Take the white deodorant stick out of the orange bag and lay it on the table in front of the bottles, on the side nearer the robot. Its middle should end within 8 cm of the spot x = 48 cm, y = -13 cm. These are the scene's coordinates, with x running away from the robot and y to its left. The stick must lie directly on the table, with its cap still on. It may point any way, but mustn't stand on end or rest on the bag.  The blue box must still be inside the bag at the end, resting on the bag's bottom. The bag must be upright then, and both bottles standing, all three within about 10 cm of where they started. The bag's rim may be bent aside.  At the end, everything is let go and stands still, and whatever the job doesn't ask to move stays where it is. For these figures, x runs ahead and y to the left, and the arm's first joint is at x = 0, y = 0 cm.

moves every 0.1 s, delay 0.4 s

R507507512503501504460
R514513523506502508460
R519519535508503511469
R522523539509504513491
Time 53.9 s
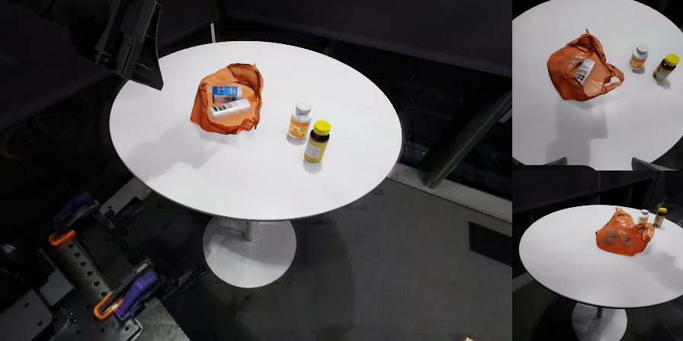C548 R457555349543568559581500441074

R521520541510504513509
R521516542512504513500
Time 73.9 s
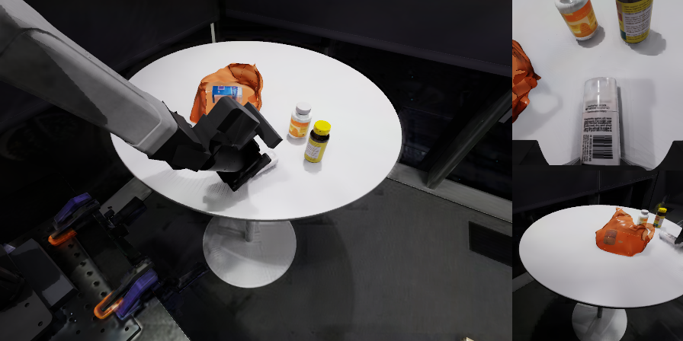C548 R496614350542569558561526425042

R499502498
R499502498
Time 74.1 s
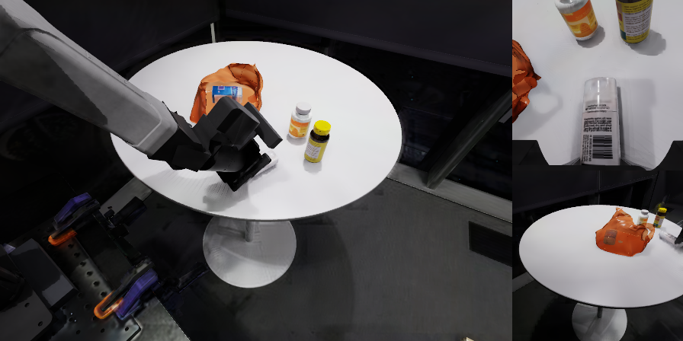C548 R496614350542569559561526425060

R499502498
R494490495
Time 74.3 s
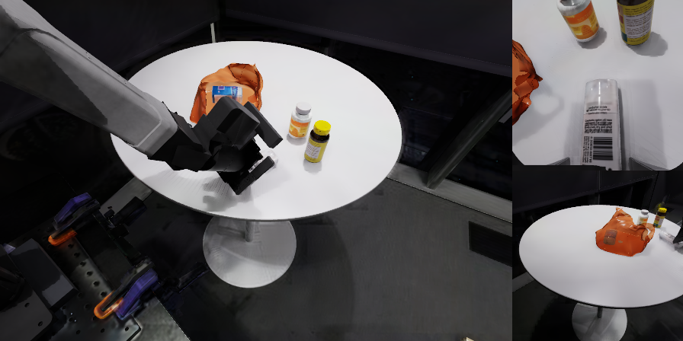C548 R496614350542568559561527426066

R489477492
R482458488
R479440486
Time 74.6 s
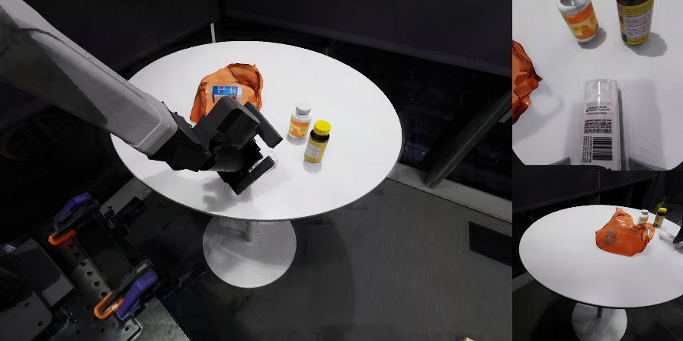C548 R497614350543569559561526425066

R479428485
R477429483
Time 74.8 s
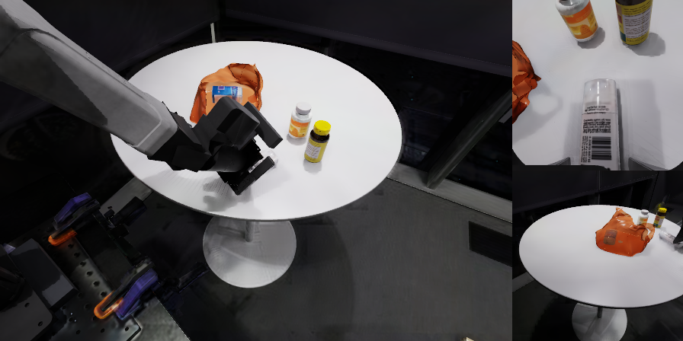C548 R496614349542570558561526425066

R481454486
R488475491499500504500
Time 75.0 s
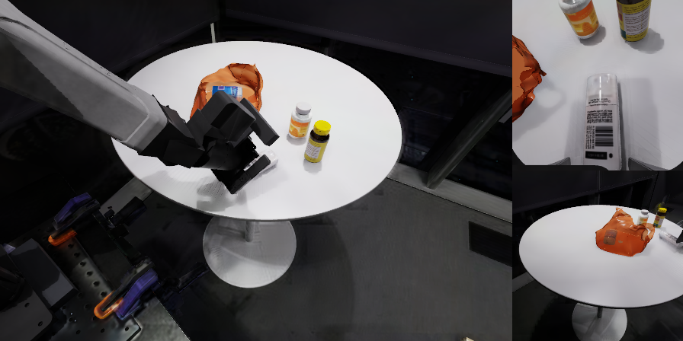C548 R493606347542569558561526425066

R492492494499500504500
R494497496499500504500
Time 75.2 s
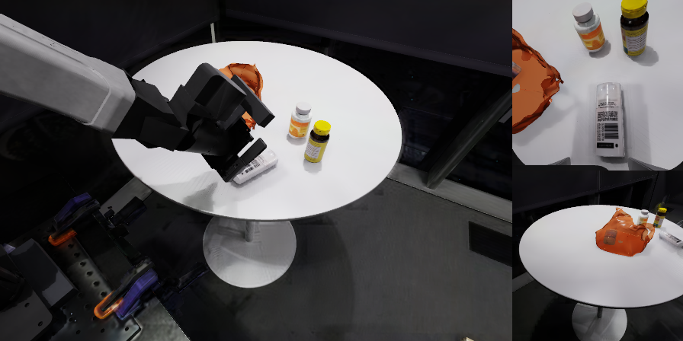C548 R490594346544567559562525425066

R497494498
R498493500
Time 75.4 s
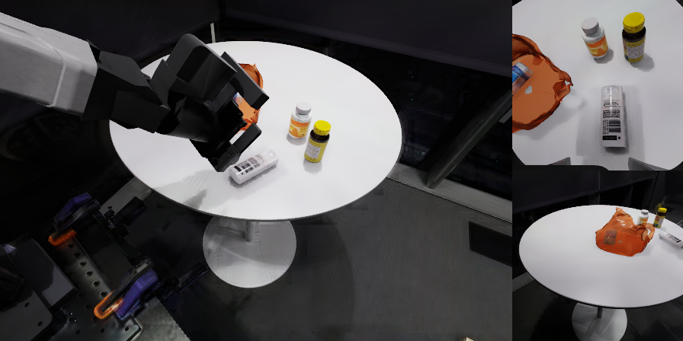C548 R489589344544567559562525425066

R500492501
R502491502
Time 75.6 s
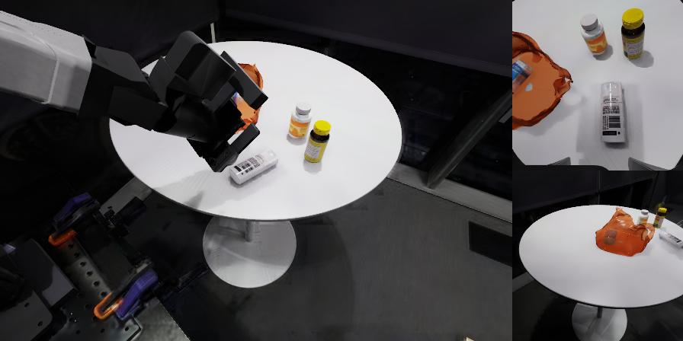C548 R487590343543569558561526425066

R502491502
R502493502
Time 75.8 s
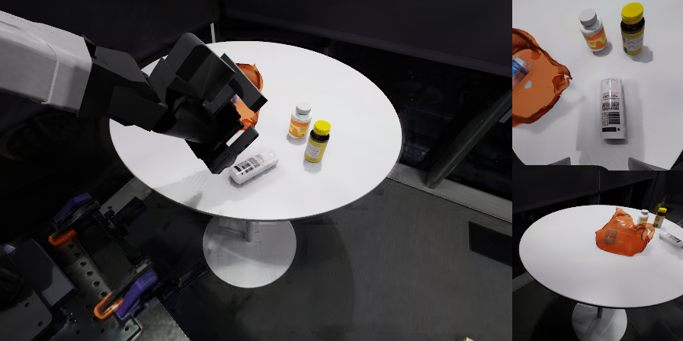C548 R487590343542571557560526424066

R501495501
R500497501
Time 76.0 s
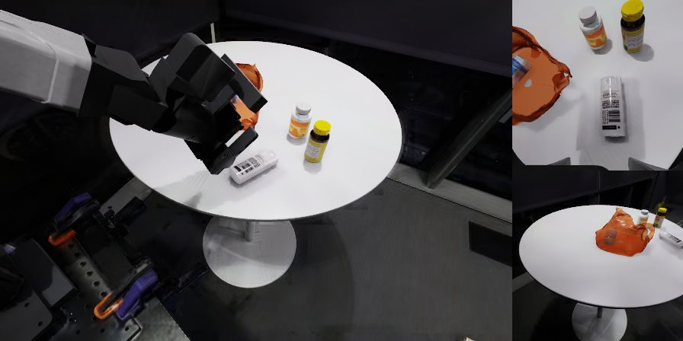C548 R487590343541571558560526425066

R500498500
hold
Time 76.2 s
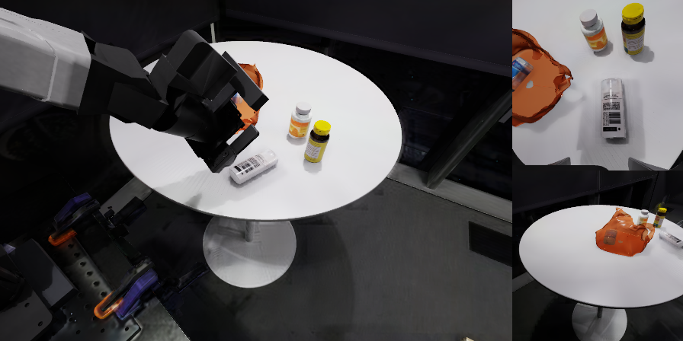C548 R487589343541570558560527425066

hold
hold
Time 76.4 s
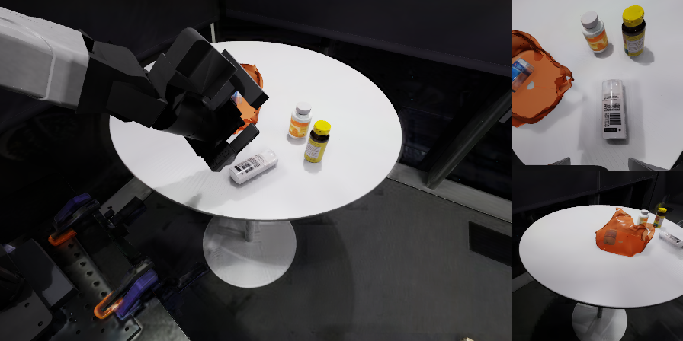C548 R487588343542570558561527425066

hold
hold
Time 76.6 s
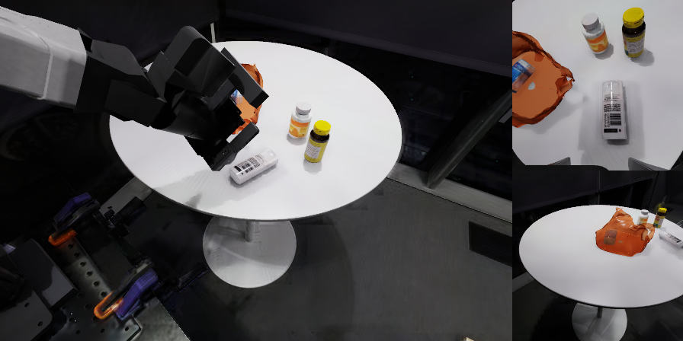C548 R487588343542569559561527425066

hold
hold
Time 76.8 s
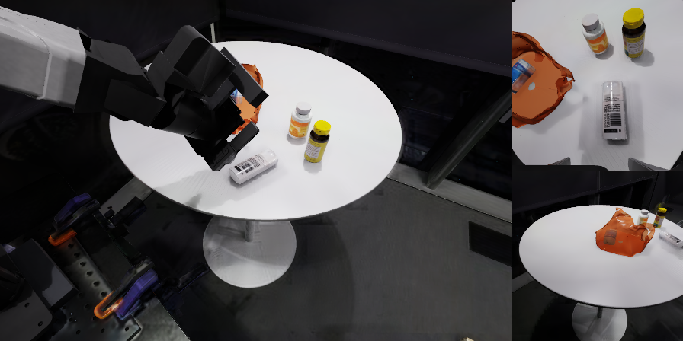C548 R487588343542569559561527425066

hold
hold
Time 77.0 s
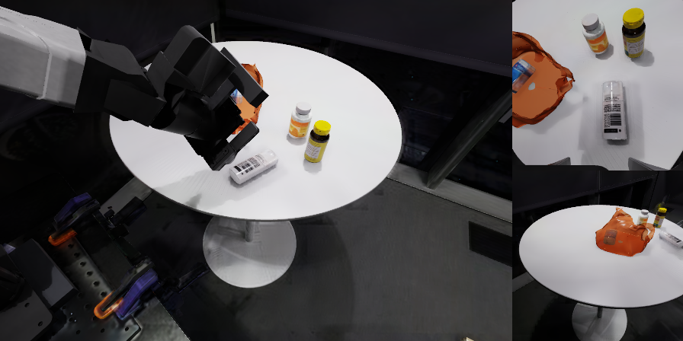C548 R487588343542569559561527425066

hold
hold
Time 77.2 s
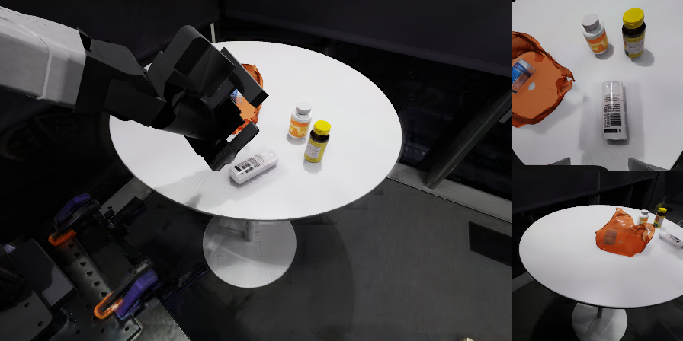C548 R487588343542569559561527425066

hold
hold
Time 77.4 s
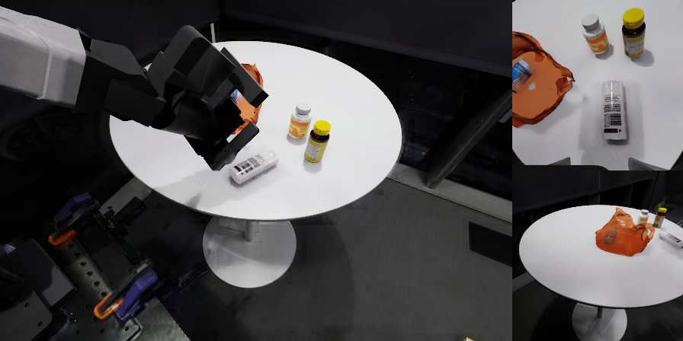C548 R487588343542569559561527425066

hold
hold
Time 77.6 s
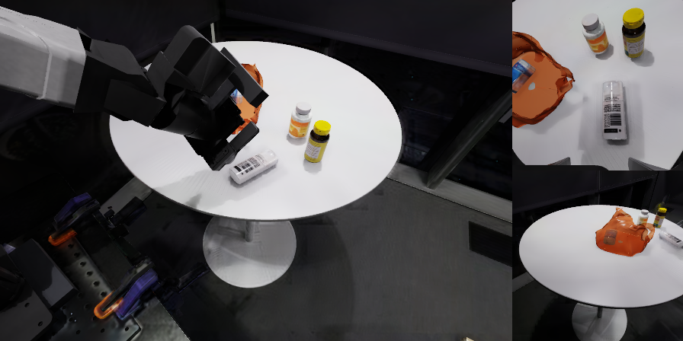C548 R487588343542569559561527425066

done
